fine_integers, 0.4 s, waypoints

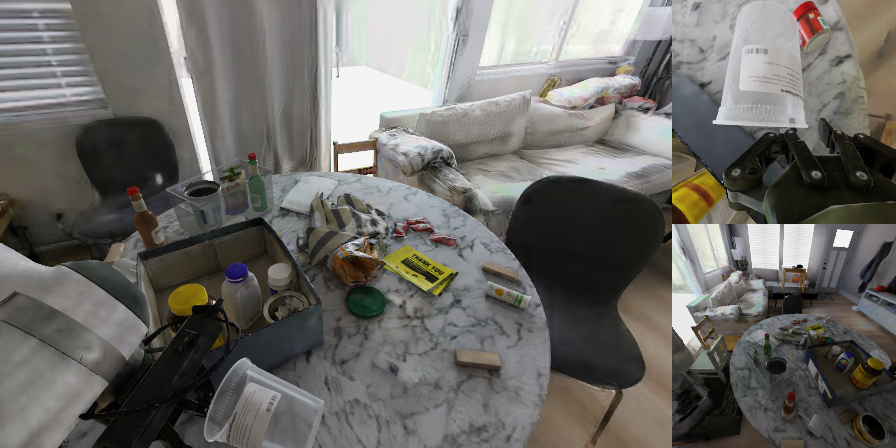R 293 -244 54, 25 -31 -92, -95 -28 -16, 36. Camera 230 -506 551, 67 47 -57, 57 -82 0
29294,-24449,5403,23655,-18175,6047,3562

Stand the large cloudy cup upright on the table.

29724,-24381,4367,23794,-18325,5670,0
